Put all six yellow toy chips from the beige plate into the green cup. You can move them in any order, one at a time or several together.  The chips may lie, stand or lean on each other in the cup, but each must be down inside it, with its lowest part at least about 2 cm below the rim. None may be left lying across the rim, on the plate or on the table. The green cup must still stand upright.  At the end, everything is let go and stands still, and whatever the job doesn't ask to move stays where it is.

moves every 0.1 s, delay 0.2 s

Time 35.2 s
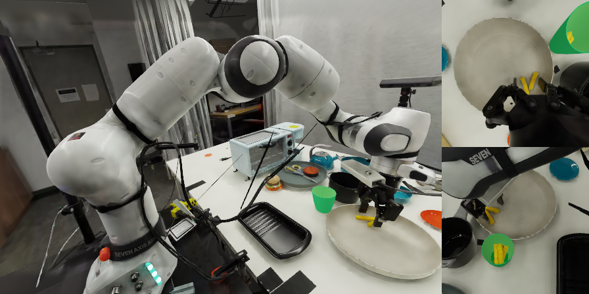C519 R603624366479598500508502600061e514499355

R503502504
R503501504
R503501504
R502501503
R500501503
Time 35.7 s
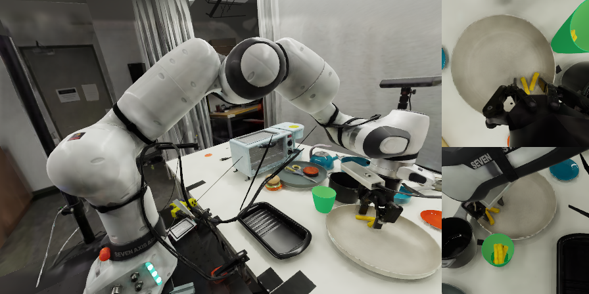C519 R604625366480598500508502600061e514500355

R499501502
R498501502
R498500501
hold
hold
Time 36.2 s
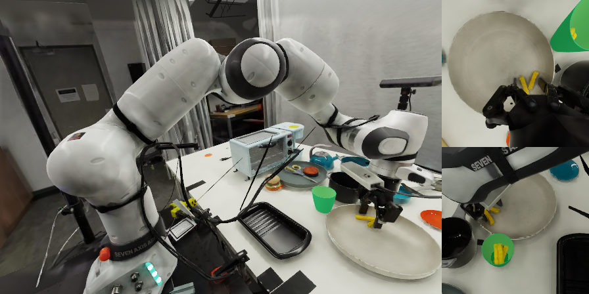C519 R604625367481598501508501600061e514500355

hold
hold
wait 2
R499499500500499500460
R499498500500499500460
R499498500500500500460
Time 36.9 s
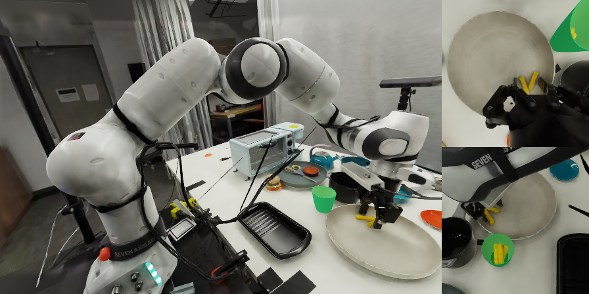C519 R604625367481598502508500600060e514500354

R500498499500500500460
R500498499500500500461
R500498499500500500472
R500498499500500500480
R500499499500500500480
